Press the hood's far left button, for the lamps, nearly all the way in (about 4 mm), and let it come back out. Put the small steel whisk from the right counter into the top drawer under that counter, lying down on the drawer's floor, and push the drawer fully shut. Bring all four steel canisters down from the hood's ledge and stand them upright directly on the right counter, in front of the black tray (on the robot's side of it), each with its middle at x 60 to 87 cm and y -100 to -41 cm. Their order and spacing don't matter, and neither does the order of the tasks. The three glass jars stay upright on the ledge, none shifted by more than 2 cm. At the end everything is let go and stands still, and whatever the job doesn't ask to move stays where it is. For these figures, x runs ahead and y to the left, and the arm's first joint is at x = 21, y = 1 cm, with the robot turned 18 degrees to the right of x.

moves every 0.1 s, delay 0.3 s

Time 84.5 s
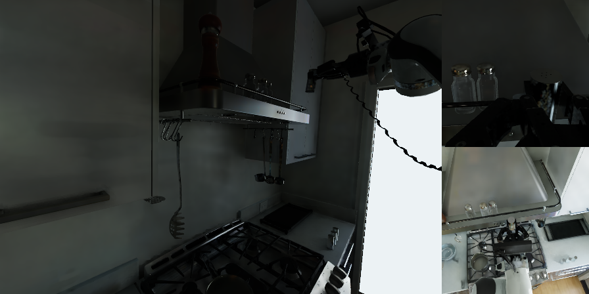C504 R582445422436504576576501564032e622544309

R509503508e502498502
R519506518e506496505
R528510528499498500490e511493509
R535515536499497500490e516491513
R541521543499496500490e518490515
R545528548499496500490e519491516
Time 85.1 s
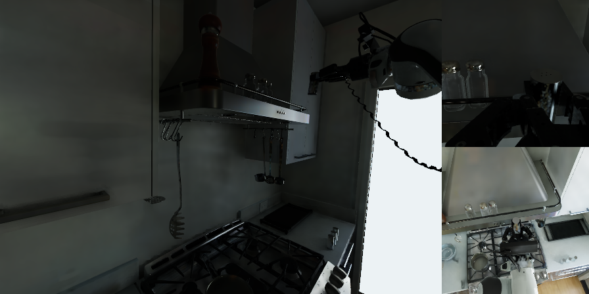C504 R588447428436504576577501564032e624543310

R549535553500496500490e521491519
R552544556500496501490e523491521
R552553559500496501490e525492523
R551562560500496500490e526493527
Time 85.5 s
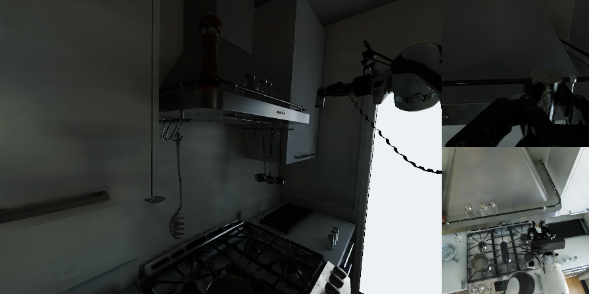C504 R607457447432506573574502568032e631539317

R549570560500496501490e526495531
R546580558500496501490e526497532
R542588555501496501490e525499533
R538594551501497501490e525502535
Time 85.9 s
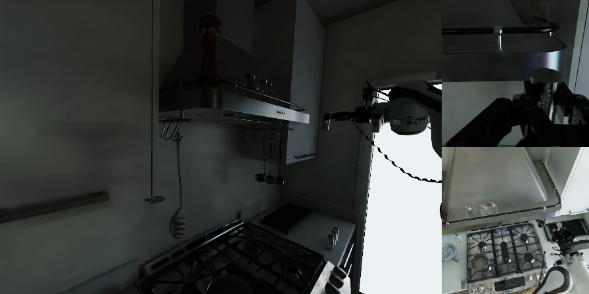C504 R629483473429506570570504571032e642536328

R534600545501498502490e523504536
R529605538e522506536
R524607531e520509536
R519608524e519511536
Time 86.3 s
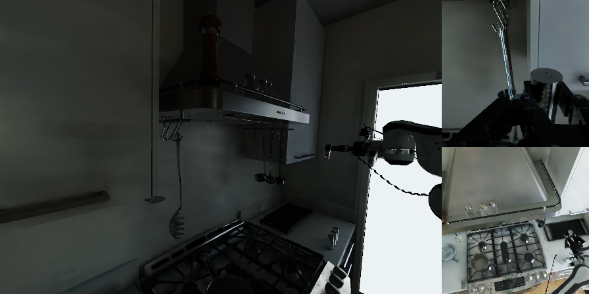C504 R649528499425505566567505574032e653536344

R514607516501500499490e517513535
R511605509e515514534
R508600503500501499490e512516532
R506595497500502498490e510516530
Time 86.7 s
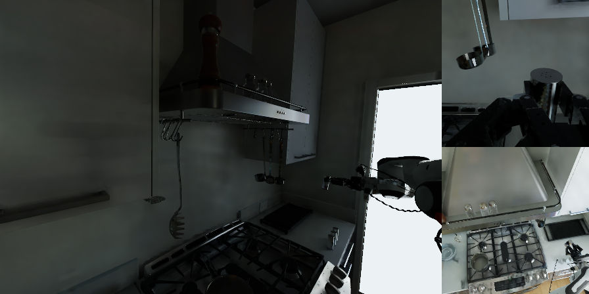C504 R658577509425505566567505575032e661541359

R503588492500502497490e508516526
R501579488500502497490e507515524
R501571487500502497490e506515522
R500561486499501497490e504514519
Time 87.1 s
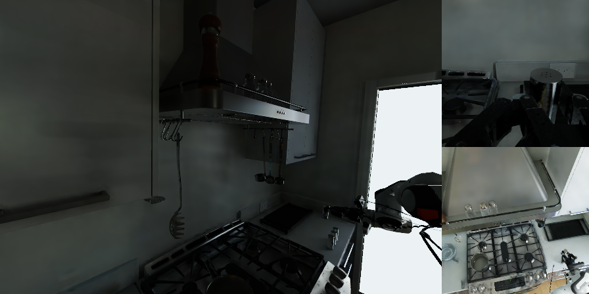C504 R660614509427508568568504573032e666546371

R499550486499501498490e503512516
R499538489500501498490e502510512
R499527491e502507508
R500514495e501504505
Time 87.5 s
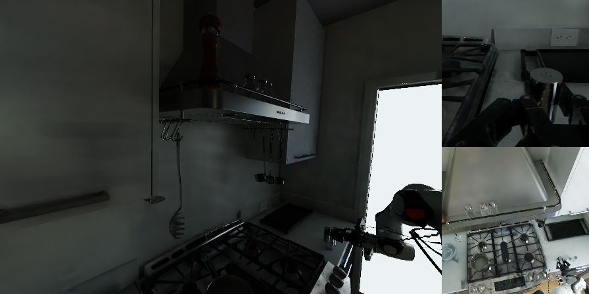C504 R660644502429513569570502572032e668552380

R501503499e500501502
hold
R500499502
hold
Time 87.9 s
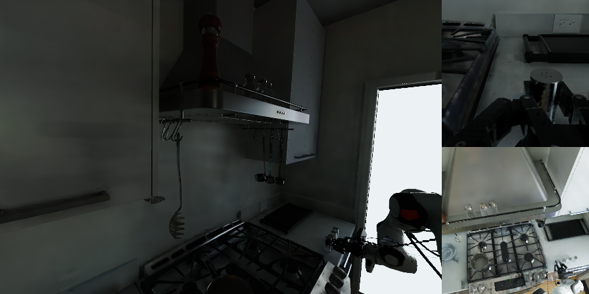C504 R660655499430513570570501571032e669555383

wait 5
R500506500
R499512500
R500511500
R500506500
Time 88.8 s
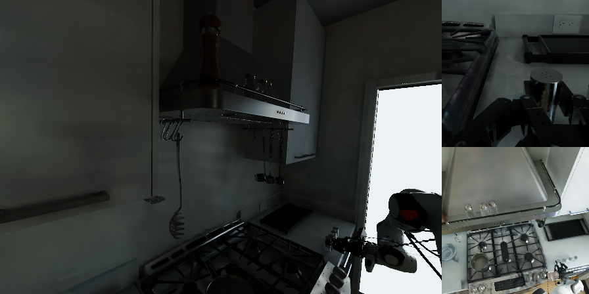C504 R660655499429513570570501571032e669556384

R501500500500500499514
R500501500500500499511
R501494498500500499511
R502488497500500499505
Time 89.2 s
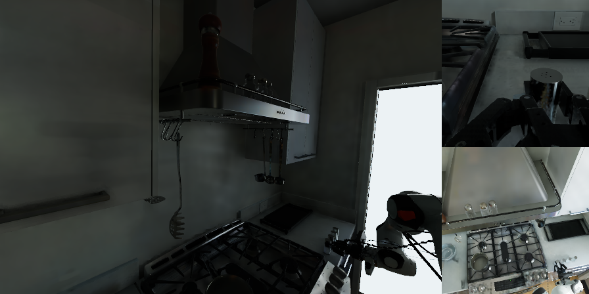C504 R660658499429513570570501571032e670557385

R508471491
R512460486
R517454477499500500540
R518457471499500500540
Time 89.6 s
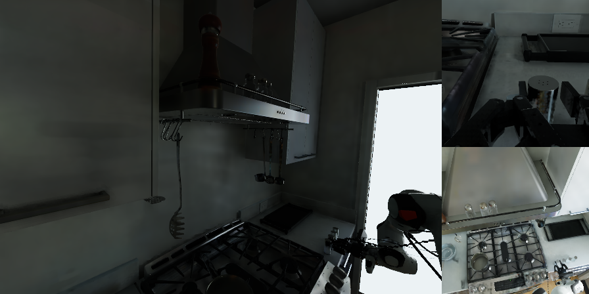C504 R662653499430513570570500571043e669554381

R515465472499500500540
R512471477500499500532
R505484486500499499522
R502494492499499500513
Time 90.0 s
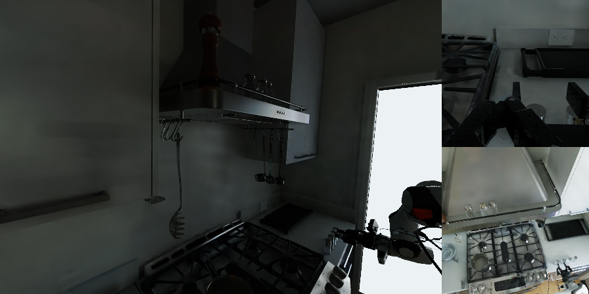C504 R669633489430513570571501570065e667546369

R499500496
R499500498
hold
hold
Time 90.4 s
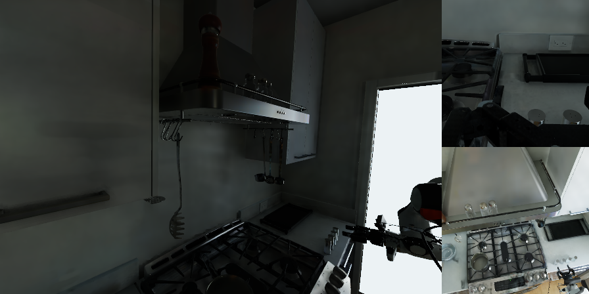C504 R671629486430513570570501571087e666543363

hold
hold
hold
hold
hold
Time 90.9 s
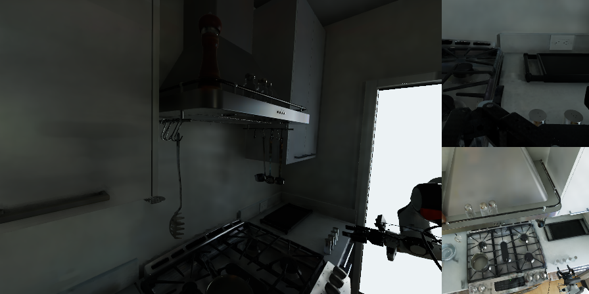C504 R671629485429514569570501571087e666543363

hold
hold
hold
hold
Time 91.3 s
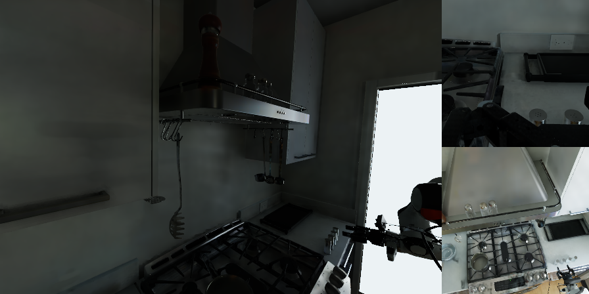C504 R671629485429514569570501571087e666542363

hold
hold
hold
hold
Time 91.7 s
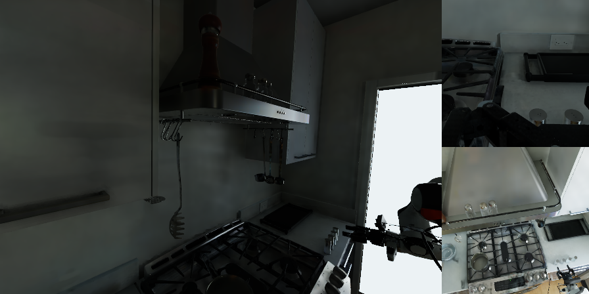C504 R671629485429514569570501571087e666542363

hold
hold
hold
hold
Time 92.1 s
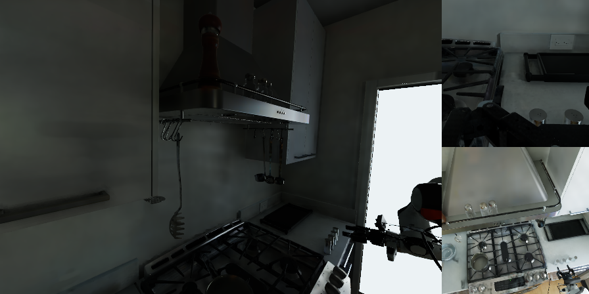C504 R671629485429514569570501571087e666542363

done
